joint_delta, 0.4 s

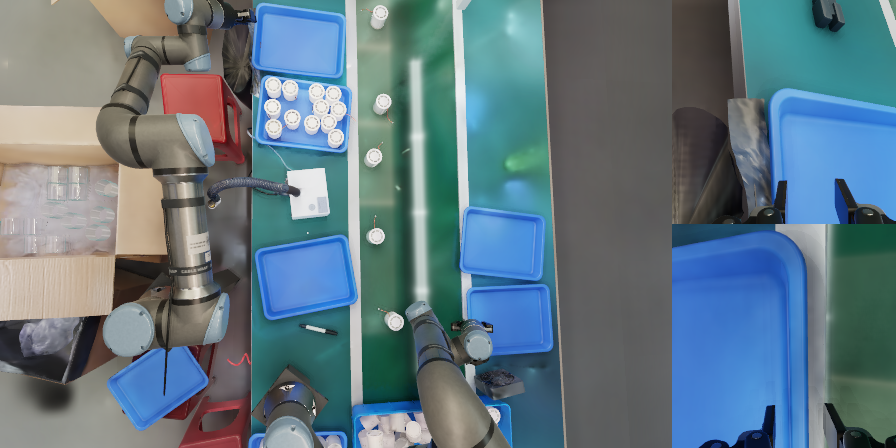R joints -109 -144 -107 2 78 119, 553 -622 30, 25 -31 -92, -58 71 -40, 36. L joints -47 -168 -44 -29 58 -6, 884 662 99, 66 -12 -74, 44 -74 52, 35. Camera 377 51 1242, 12 -5 -99, 62 -78 12

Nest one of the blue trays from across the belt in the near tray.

R499496503502501498497 L500500500500500500501
